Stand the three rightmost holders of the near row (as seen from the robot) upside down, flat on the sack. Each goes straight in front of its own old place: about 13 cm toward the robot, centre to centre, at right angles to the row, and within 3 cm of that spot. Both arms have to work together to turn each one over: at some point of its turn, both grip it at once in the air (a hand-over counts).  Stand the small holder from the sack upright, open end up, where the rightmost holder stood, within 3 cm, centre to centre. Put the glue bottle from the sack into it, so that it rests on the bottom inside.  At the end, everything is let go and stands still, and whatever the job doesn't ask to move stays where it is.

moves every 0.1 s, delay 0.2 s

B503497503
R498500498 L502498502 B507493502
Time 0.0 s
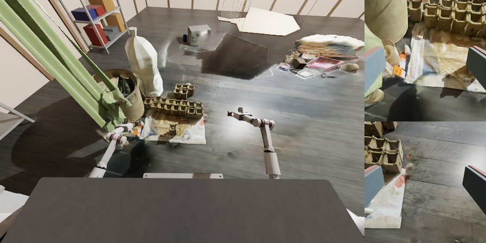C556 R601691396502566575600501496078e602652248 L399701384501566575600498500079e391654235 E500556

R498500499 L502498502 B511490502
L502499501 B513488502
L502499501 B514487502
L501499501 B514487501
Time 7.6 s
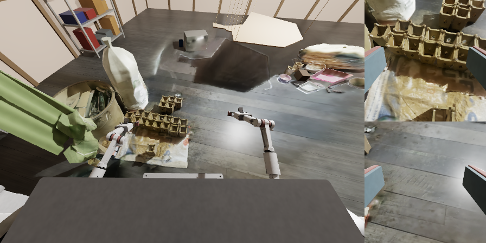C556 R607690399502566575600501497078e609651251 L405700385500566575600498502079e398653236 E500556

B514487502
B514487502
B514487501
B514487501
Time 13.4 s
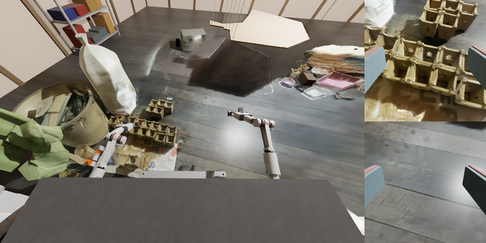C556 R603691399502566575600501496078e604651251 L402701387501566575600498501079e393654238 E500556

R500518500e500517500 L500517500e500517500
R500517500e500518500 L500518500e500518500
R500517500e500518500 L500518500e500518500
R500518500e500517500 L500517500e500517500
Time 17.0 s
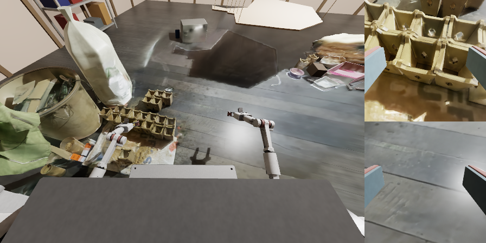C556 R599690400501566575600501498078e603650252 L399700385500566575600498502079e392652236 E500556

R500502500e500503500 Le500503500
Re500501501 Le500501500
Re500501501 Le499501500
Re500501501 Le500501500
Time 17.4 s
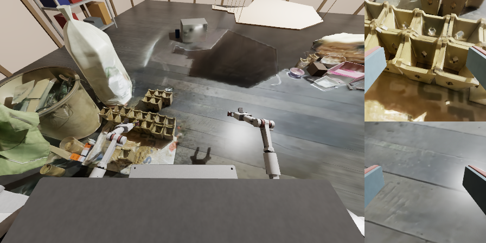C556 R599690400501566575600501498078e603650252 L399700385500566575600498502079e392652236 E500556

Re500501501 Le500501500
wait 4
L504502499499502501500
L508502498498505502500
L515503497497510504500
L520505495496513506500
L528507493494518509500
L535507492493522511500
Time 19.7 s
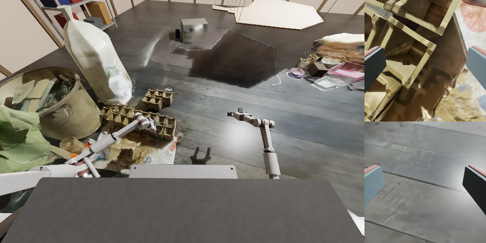C556 R599690400501566575600501498078e603650252 L451714369518596524528518406079e379637284 E500556

L531505495495518508500
L527503496496515506500e541495513
L517502498497510505500e534500505
L514502497497506502500
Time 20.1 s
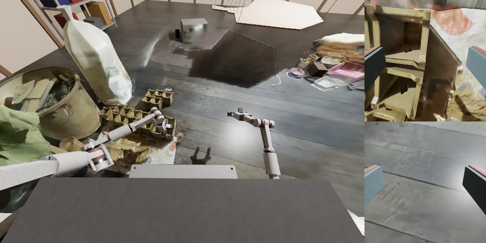C556 R599690400501566575600501498078e603650252 L465716366511599510498510401079e394631298 E500556

L506501499499503501500
hold
hold
hold
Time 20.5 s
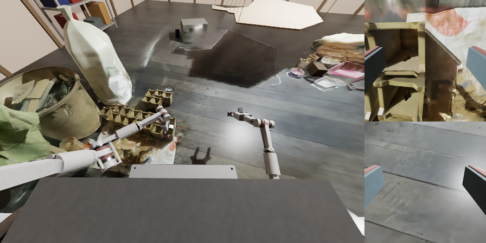C556 R599690400501566575600501498078e603650252 L469717365506600506487506401079e403630300 E500556

hold
L499505501500500500461
L497509503500501500461
L495517505499501500471
L495524506499501500490e512504496
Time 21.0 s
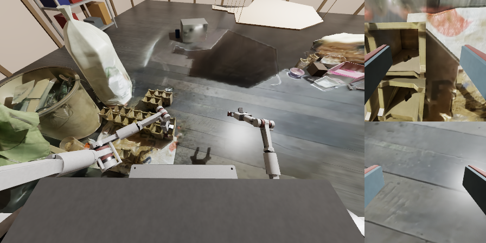C556 R599690400501566575600501498078e603650252 L469718366506600506486506401059e403630299 E500556

L496529505e516505495
L499533503
L499529502
L501524500
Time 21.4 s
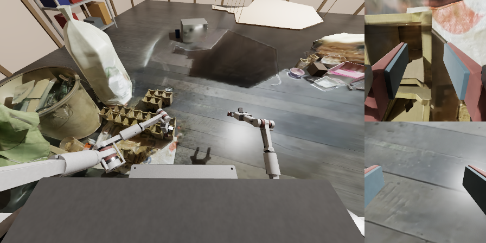C556 R599690400501566575600501498078e603650252 L467727368506600505485506401038e407631299 E500556

L501516501
L500510500
L501504500
hold
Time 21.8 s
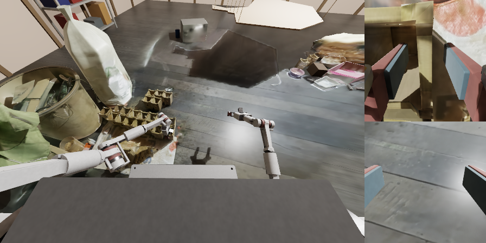C556 R599690400501566575600501498078e603650252 L467738368506600505485505401038e412630299 E500556

hold
hold
L500501500500500500462
L500501500500500500462
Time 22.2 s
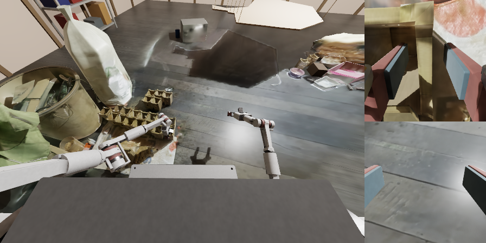C556 R599690400501566575600501498078e603650252 L467739368506600505485505401038e412630299 E500556

L500500500500500500475
L500500500500500500494
L500501500500500500495
L500501500500500500494
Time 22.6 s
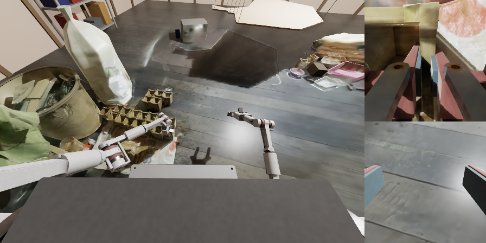C556 R599690400501566575600501498078e603650252 L468738369506600505485506401006e412630299 E500556

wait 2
L500499500
L500498500
L500490500
L500480500
R498499500501499501500 L500468501
R495497499502498502500 L500459501
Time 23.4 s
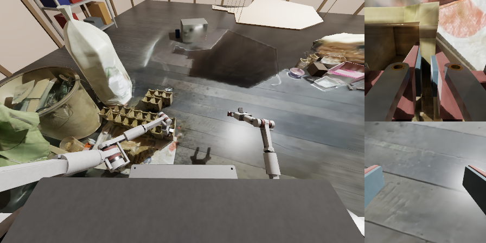C556 R599690400501566575600501498078e603650252 L468735368506600504485505401006e411630299 E500556

R489491496504495505500 L501449501
R484486494506493507500 L502442501500500498494
R478480490509490510500 L507442503499499493494
R471475488511487513500 L509444503497499489494
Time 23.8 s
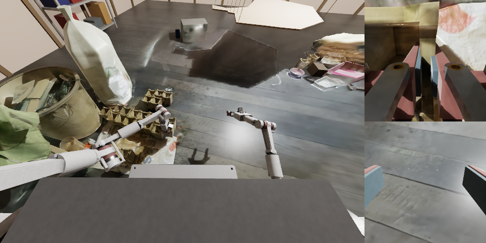C556 R595686400493562578600507504078e606650249 L468716368507600504485505401006e405629300 E500556

R469474485511486514500 L513446503495498484494
R467471485512485515500 L517448504494497481494
R467471485513485515500 L518450504493497478494
R466472485513485516500 L520450504492496475494e499501498
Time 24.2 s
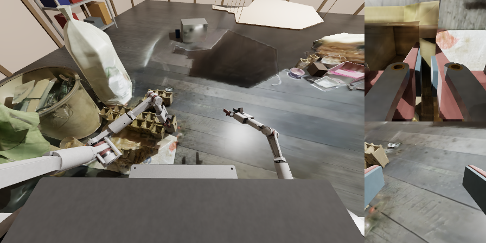C556 R581672395465542584593525527078e617649240 L474692368526596497488501401006e400627302 E500556

R464471485512485517500 L520451503492496475494e503502498
R464468486512486517500 L521451503492496475494
R464468487513486517500 L521451503492496475494
R464468487513485517500 L521451503492497475494
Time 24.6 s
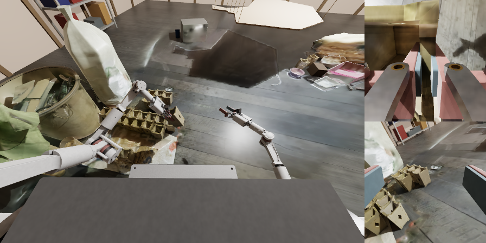C556 R567661389441517579578535551078e618649237 L481673369556582489492493401006e399627302 E500556

R464467487513485517500 L521451502491497475494
R464466488514485516500 L521450503491496475494
R465468488513485516500 L520453503492497476494
R467469489512486516500 L519455502493497476494
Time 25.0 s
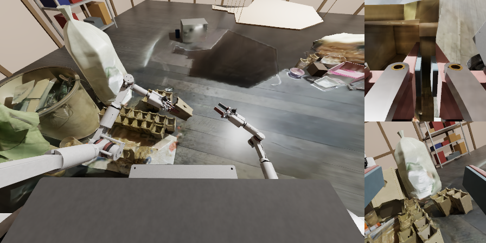C556 R549645381422481560550538578078e604651247 L492648370586549483492481402006e403627301 E500556

R472474492510489512500 L516462502494497481494
R477479493508491510500 L512470501495498485494
R485486495505494507500 L508480500496499489494
R491492498503496504500 L505488500498499494494
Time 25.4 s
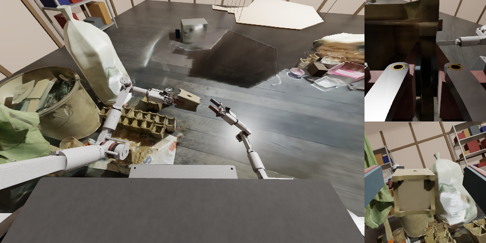C556 R536632376419455538526531591078e595649260 L500629371597517484489473404006e409629299 E500556

R496496499502498502500 L502494500e494501500
R498499501 Le492500501
L499502499
hold
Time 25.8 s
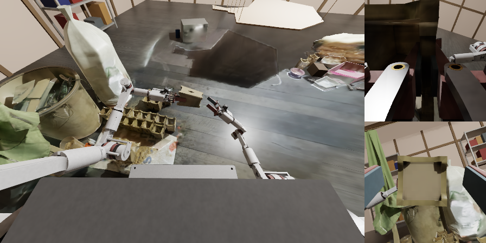C556 R532629375420449532519528594078e591647266 L502624371599508485488471405006e410629299 E500556

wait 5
R496501500
R492501501
R484500502
R477500503499500501500
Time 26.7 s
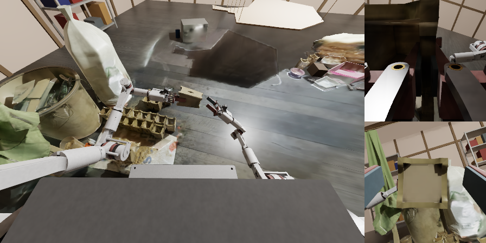C556 R532629375420449532519528594078e591647266 L501624371599508485488471405006e409629299 E500556

R476500504
R477499504
R484499503
R490499502
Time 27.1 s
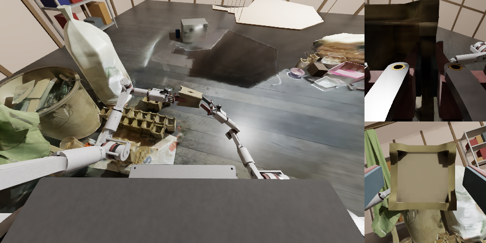C556 R523629376421448532519529594078e586647267 L501624371599508485488471405006e409629299 E500556

R496499501
hold
hold
hold
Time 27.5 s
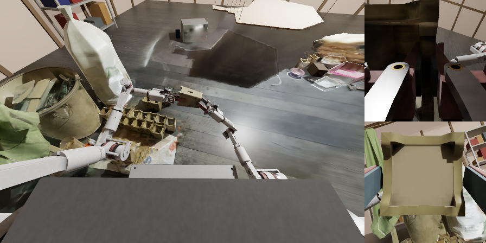C556 R519628377421448532519529594078e583646268 L501624371599508485488471405006e409629299 E500556

R500501500499500500460
R500501500499500500460
R500500500500500500460
R500500500500500500460
